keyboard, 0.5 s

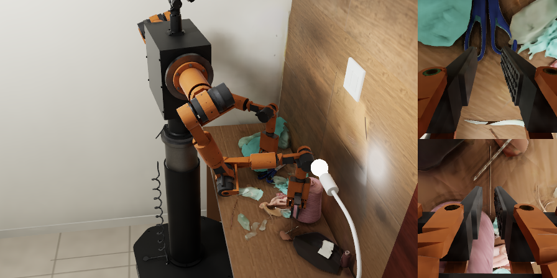R 360 1284 1315, 0 100 0, -98 0 19, 13. L 278 1282 1637, 0 100 0, 70 0 -71, 25. Base. Camera 1359, 0 56 83, 100 0 0

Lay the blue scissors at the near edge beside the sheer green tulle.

R> d2 f16 z2 L> d6 f36 w5 q2
